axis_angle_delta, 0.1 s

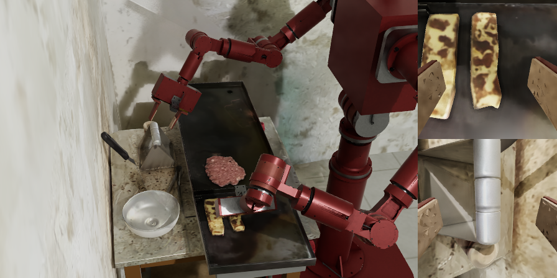R 628 -132 141, 53 28 -80, 83 3 56, 70. L 458 308 146, 0 -64 -77, -100 0 0, 60. Camera 685 1262 1143, -12 -78 -61, -99 15 0

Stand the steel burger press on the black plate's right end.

right position: 0.6 0.4 -1.1; rotation: -0.10 -0.82 0.56 0.1; gripper: 5.5
left position: 0.0 0.0 0.0; gripper: 6.0
